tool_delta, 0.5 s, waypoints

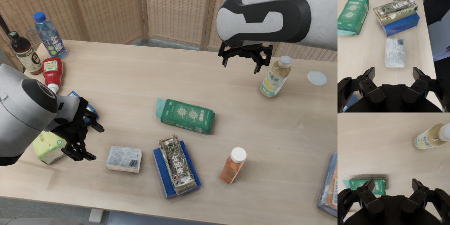R 220 595 554, 2 100 3, 95 -1 -30, 85. L -217 701 346, 50 87 -6, -12 0 -99, 85. Camera 812, 0 84 55, 100 0 0

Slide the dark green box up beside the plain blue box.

R491498496502497500501 L500500500500500500501
